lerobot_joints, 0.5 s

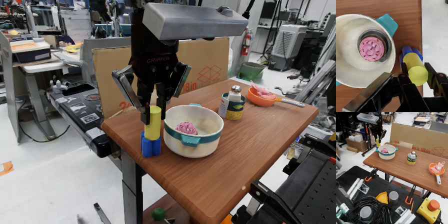R joints 15 23 11 -120 -8 142 31, 523 254 89, 0 0 -100, 0 100 0, 30. Camera 268 428 264, 68 -55 -48, -60 -79 6
{"j1.pos": 15.3, "j2.pos": 22.7, "j3.pos": 10.6, "j4.pos": -120.5, "j5.pos": -7.7, "j6.pos": 141.9, "j7.pos": 31.1, "grip.pos": 34}

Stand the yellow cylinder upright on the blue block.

{"j1.pos": 15.2, "j2.pos": 23.1, "j3.pos": 10.7, "j4.pos": -119.8, "j5.pos": -7.2, "j6.pos": 141.5, "j7.pos": 30.8, "grip.pos": 70}
